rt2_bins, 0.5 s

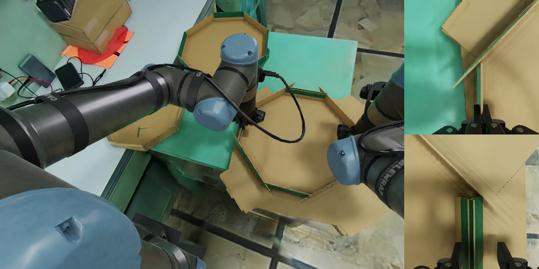R 452 -163 68, 0 0 -100, 6 -100 0, 41. L 432 150 74, 0 0 -100, 6 -100 0, 3. Camera 91 13 751, 35 32 -88, 37 -91 -18

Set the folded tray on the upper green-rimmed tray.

0 128 129 128 128 128 128 145 128 128 128 128 128 128 254
